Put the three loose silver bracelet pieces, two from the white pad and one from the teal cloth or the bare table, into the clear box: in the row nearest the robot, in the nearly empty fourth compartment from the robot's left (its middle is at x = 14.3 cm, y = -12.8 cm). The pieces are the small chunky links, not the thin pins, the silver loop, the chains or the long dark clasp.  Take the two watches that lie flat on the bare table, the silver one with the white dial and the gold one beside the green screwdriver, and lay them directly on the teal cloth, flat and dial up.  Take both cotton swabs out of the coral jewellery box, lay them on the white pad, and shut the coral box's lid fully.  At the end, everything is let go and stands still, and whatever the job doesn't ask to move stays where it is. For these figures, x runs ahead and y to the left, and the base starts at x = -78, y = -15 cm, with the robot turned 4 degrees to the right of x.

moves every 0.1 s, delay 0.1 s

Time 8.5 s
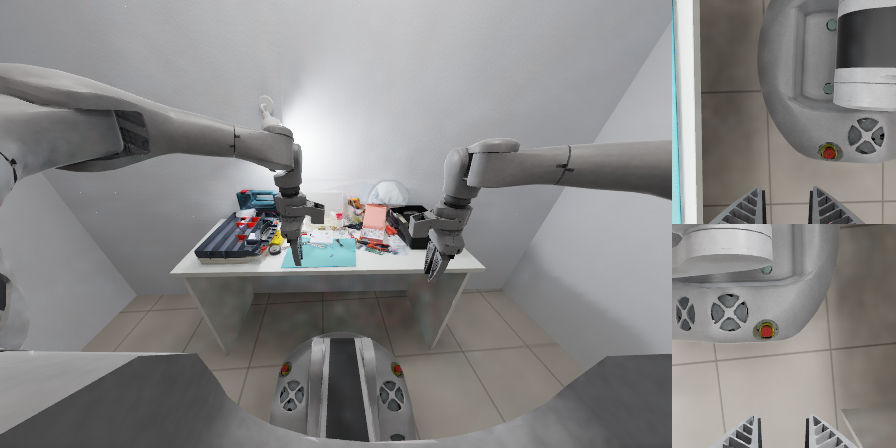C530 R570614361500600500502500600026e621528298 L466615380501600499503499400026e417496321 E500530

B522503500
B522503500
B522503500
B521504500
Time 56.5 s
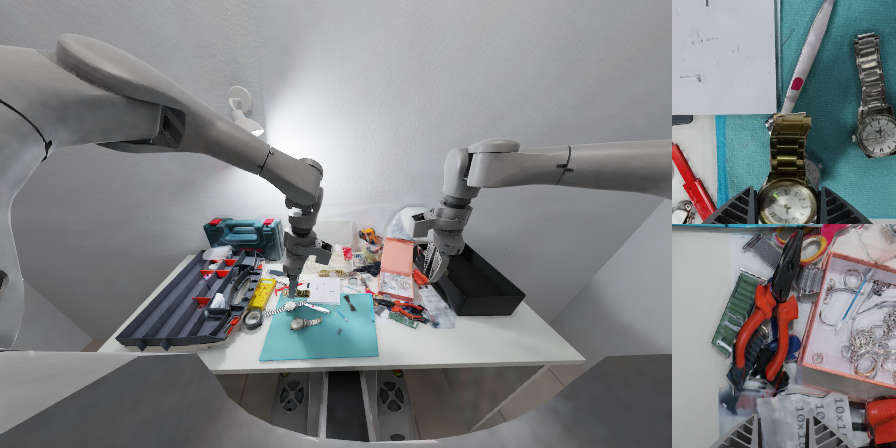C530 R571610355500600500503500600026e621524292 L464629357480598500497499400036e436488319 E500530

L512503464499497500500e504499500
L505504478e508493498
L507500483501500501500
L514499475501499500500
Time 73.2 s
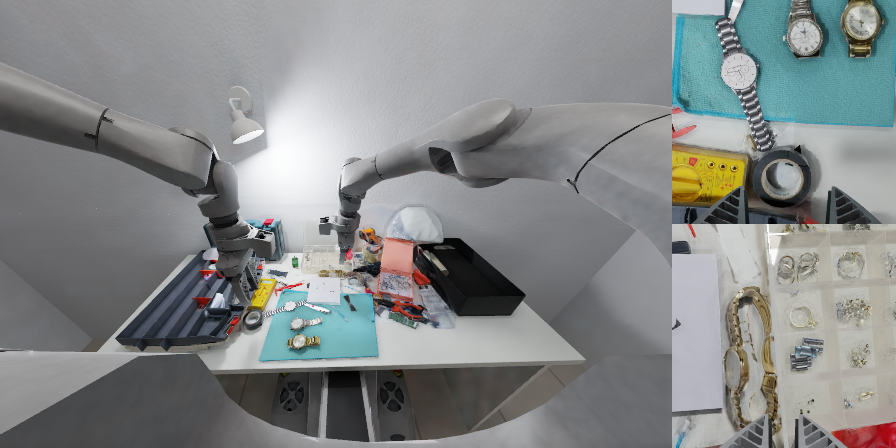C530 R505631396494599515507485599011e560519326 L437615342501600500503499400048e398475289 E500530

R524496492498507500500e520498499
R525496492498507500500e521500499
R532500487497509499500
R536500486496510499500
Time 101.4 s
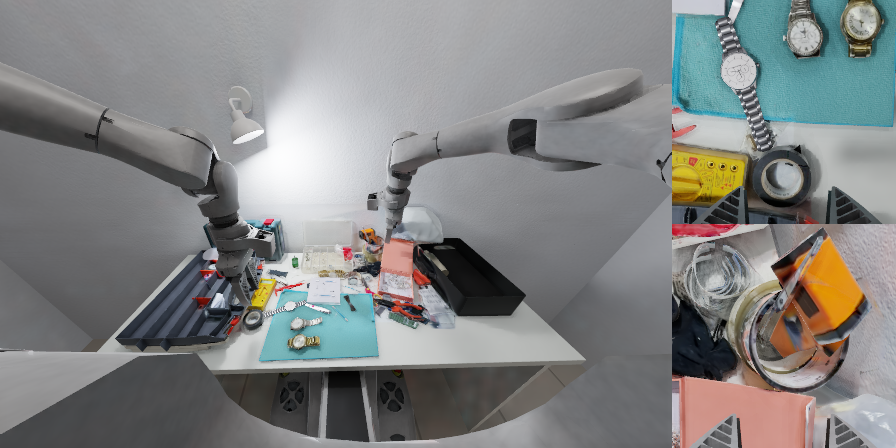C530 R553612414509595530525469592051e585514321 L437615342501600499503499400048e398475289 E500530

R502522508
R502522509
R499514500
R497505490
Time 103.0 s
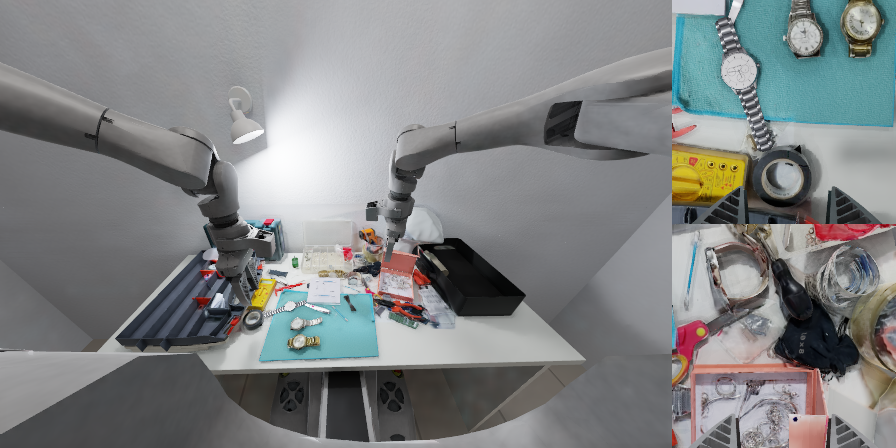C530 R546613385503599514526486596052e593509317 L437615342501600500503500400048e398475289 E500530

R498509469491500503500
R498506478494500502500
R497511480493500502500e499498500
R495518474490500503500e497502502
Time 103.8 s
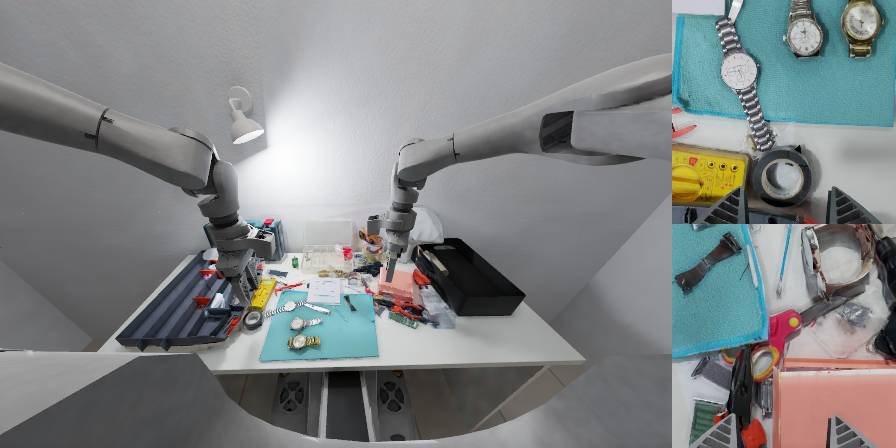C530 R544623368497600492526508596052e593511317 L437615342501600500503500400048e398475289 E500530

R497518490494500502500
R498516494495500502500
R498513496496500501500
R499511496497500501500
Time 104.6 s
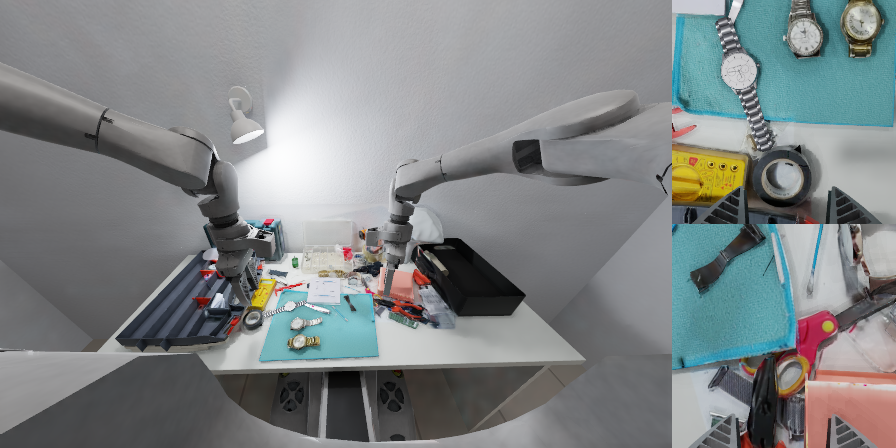C530 R542633364494598481526520595052e590518319 L437615342501600500503500400048e398475289 E500530

R500507500
R499505500
R499502501
R499500501
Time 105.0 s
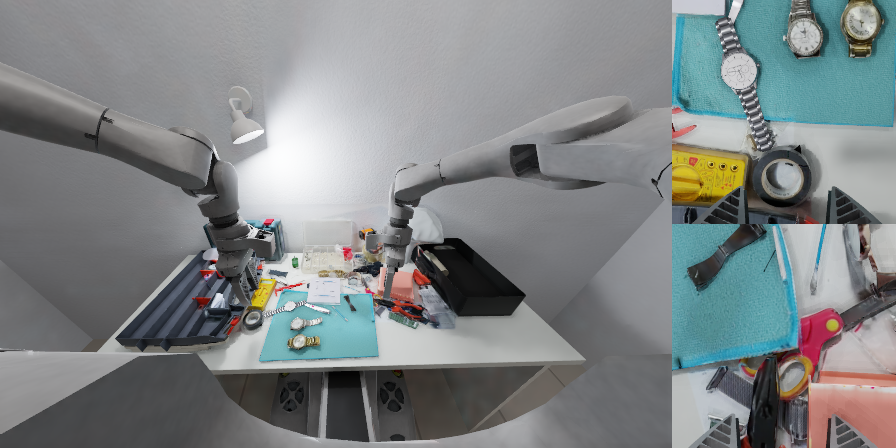C530 R542635363494598481525520595052e590519320 L437615342501600500503500400048e398475289 E500530

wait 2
R500492503
R501484504
R510474497501498500500
R521468490503496499500
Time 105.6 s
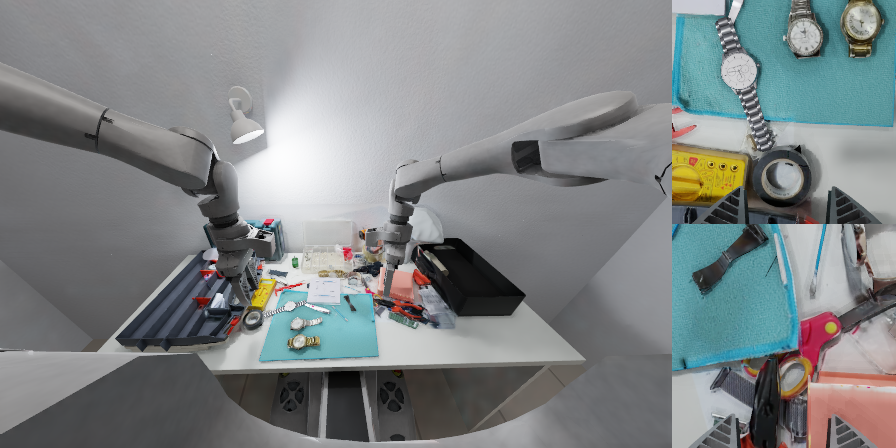C530 R543632363494598481525520595052e591517319 L437615342501600500503500400048e398475289 E500530

R526472483505495499500
R528480482507495499500
R527484480506495499500
R526484480506494499500
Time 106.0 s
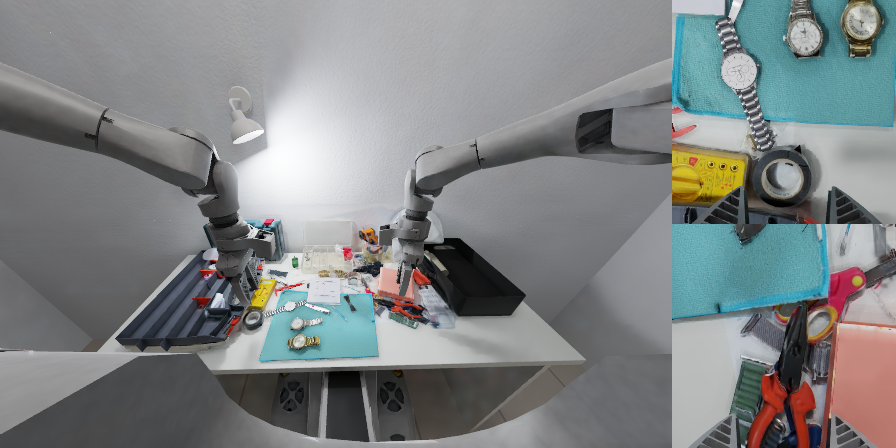C530 R552624355497599487517514598052e603508311 L437615342501600500503499400048e398475289 E500530

R526484481506494499500e533492467
R523485483506495500500e530496467
R514491487503498501500
R511491491503498500500
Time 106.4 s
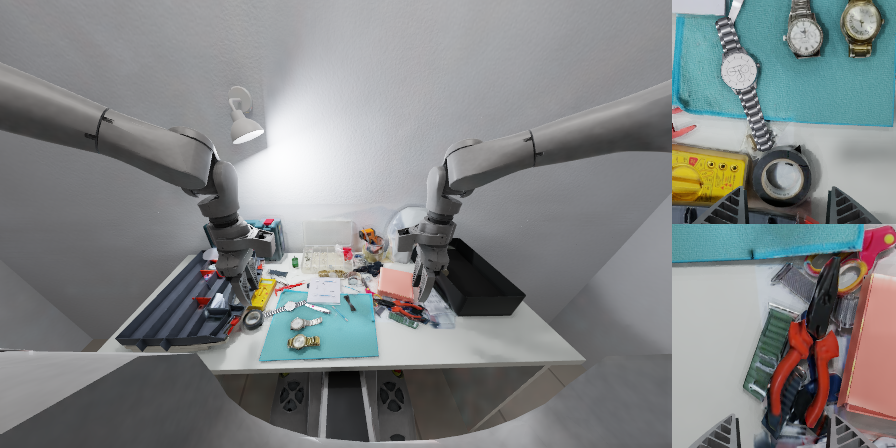C530 R562619347499600493509507599052e614505299 L437615342501600500503499400048e398475289 E500530

R513492491503497500500
R511492491503498500500
R507492493503498500500
R507493494
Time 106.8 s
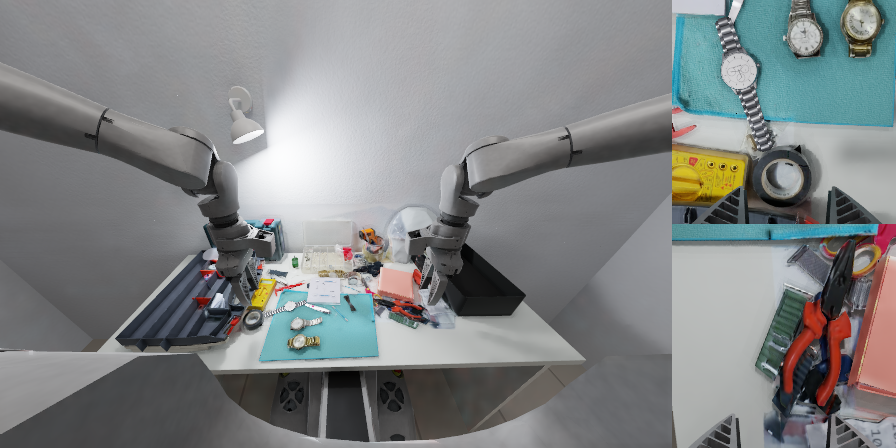C530 R566617343499600497506503600052e619504292 L437615342501600500503499400048e398475289 E500530

R506494496502499500500
R506496496
R505496496501499500500
R505496496
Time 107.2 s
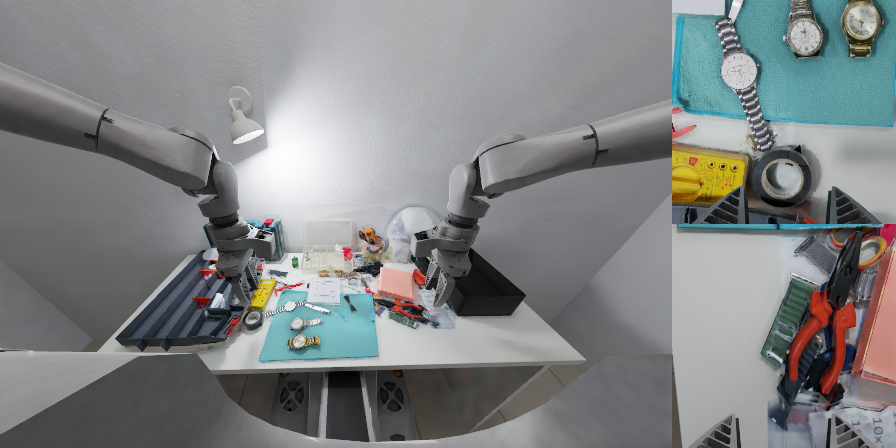C530 R569616341500600499504501600052e622504288 L437615342501600500503499400048e398475289 E500530

R504496496501499500500
R502496498
R500497499
hold
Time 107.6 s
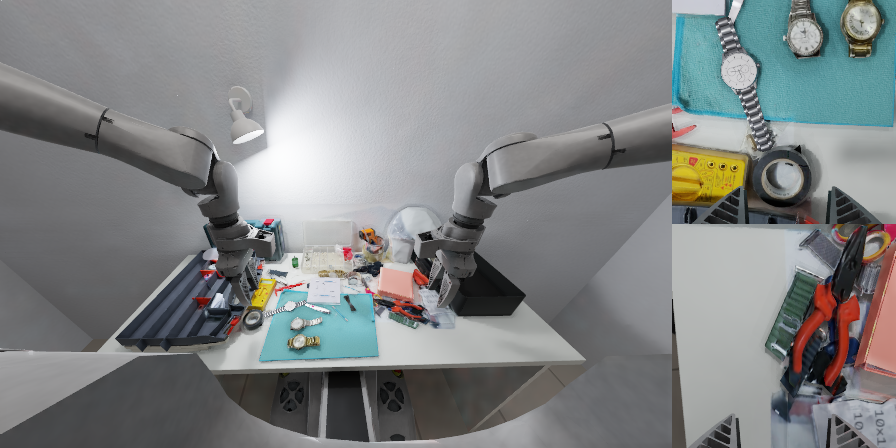C530 R570615340500600500503500600052e623503285 L437615342501600500503499400048e398475289 E500530

hold
hold
hold
hold
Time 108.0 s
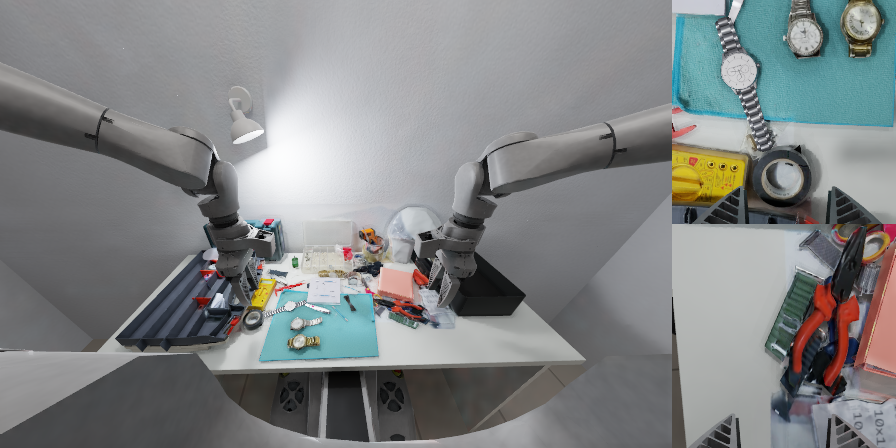C530 R570615340500600500503500600052e623503285 L437615342501600500503499400048e398475289 E500530

hold
hold
hold
hold
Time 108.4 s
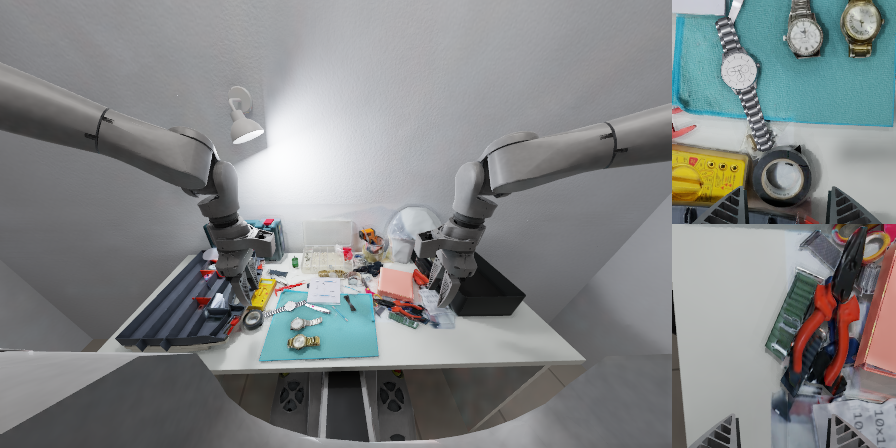C530 R570614340500600500503500600052e623503285 L437615342501600500503499400048e398475289 E500530

hold
hold
hold
hold
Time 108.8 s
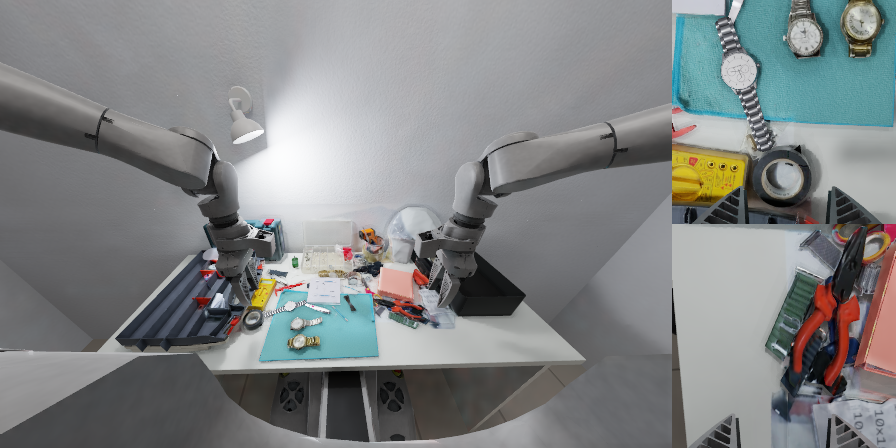C530 R570614340500600500503500600052e623503285 L437615342501600500503499400048e398475289 E500530

done
